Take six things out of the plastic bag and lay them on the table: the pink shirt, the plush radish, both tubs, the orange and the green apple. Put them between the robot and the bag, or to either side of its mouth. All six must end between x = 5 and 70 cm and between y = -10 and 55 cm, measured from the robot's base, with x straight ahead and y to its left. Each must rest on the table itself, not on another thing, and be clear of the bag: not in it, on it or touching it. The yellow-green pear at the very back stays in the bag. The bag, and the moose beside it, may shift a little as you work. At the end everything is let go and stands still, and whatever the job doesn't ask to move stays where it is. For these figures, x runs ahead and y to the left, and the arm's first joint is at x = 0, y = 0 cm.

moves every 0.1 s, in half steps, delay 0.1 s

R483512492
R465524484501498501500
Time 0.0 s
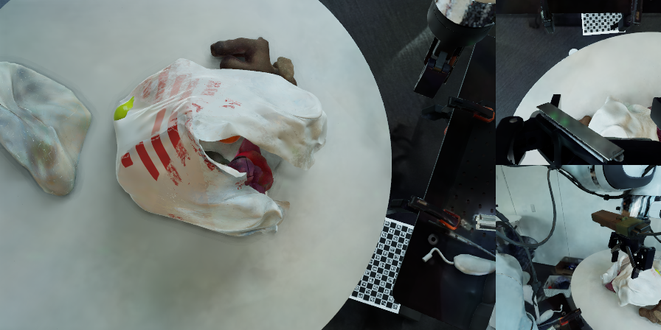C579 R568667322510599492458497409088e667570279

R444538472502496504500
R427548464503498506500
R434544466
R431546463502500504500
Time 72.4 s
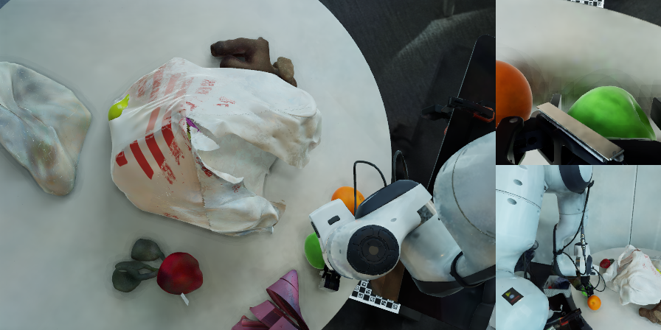C579 R544755256500600500471500404088e589591278

R508488500
R509488503
R509488503
R506488503
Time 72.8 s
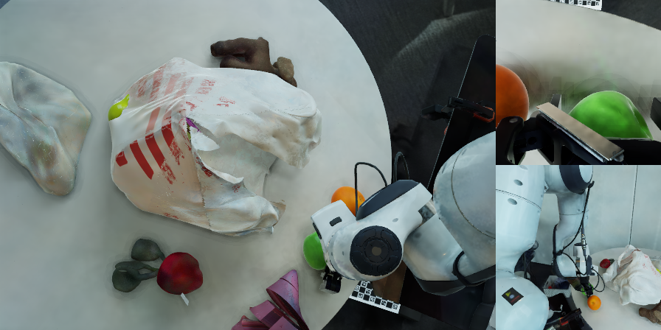C579 R545756256499600500471499404088e589591278

R503488503
R502490504
R500494503
hold
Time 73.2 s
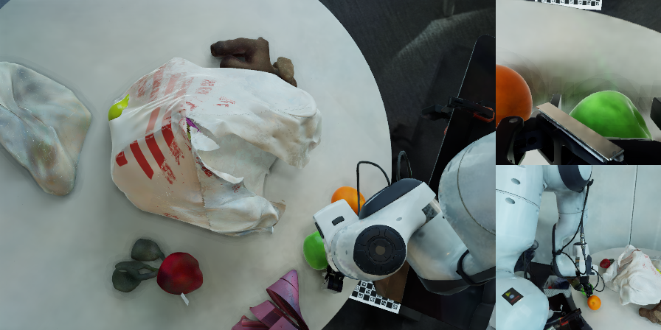C579 R545754256499600499471499404088e590590278

hold
hold
R501480499
R501458499
R501434501
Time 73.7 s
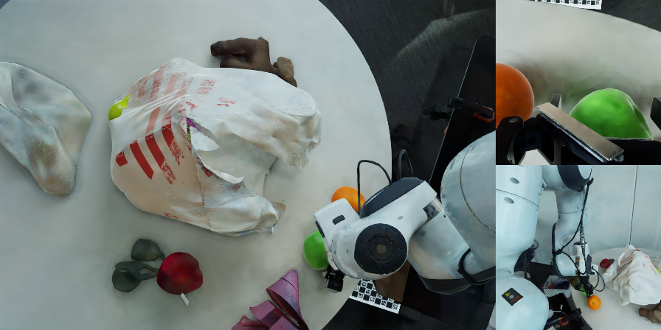C579 R545753256498600499471499404088e592589279

R503416506
R506408514
R509408522
R512414528501494499483
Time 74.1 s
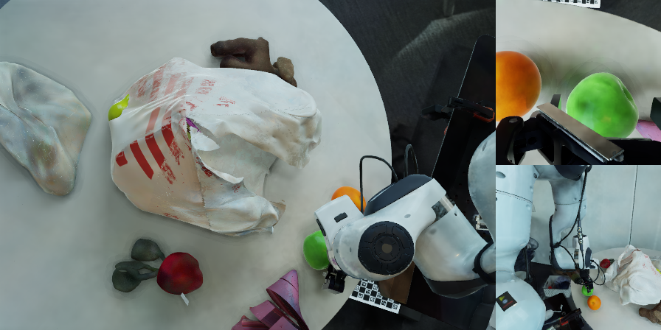C579 R544743257498600500470499405088e599582283

R514420532503490500483
R515430533503488500485
R515436533503486500500
R514442535501486499500
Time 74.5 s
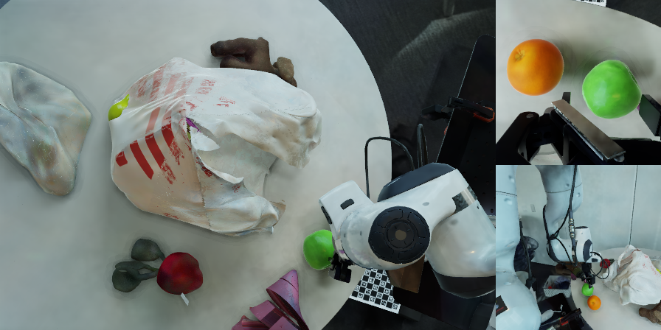C579 R545730263497600502475501403071e611575286

R513446536501486499500
R511450538501486499500
R511452538503486500500
R510452536501486501500
